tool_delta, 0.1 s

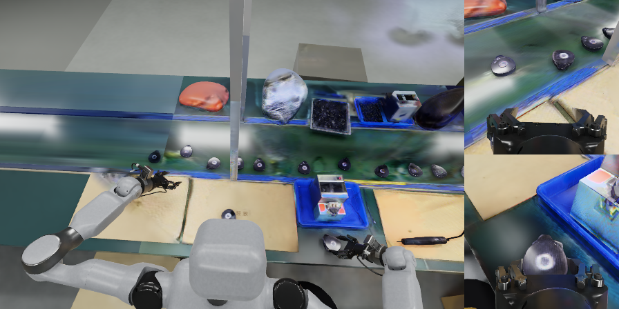R 463 1217 320, -49 78 39, 63 0 78, 70. L -298 1148 636, 45 70 56, 78 -1 -62, 87. Camera 1243, 0 83 56, 100 0 0

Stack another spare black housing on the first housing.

R500501500500500500518 L500500500500500500501
